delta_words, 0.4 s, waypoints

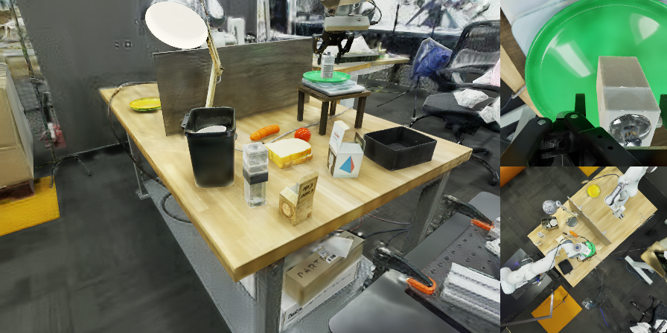R 284 202 1129, 0 97 26, -100 0 -2, 63. Camera 441, -1 49 87, 100 1 0

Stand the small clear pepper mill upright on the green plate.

R right 1 up 70 near 19 tipaway 0 open 25
